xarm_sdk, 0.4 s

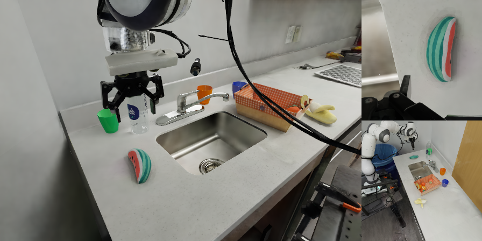R 633 206 178, 0 0 -100, 33 94 0, 88. Camera 240 451 431, 60 -62 -51, -73 -69 -1
arm.set_servo_cartesian([633.5, 205.7, 178.4, 179.9, -0.2, 160.6])
arm.set_gripper_position(846)

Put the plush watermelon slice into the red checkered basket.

arm.set_servo_cartesian([643.0, 206.5, 132.7, 180.1, -0.3, 159.7])
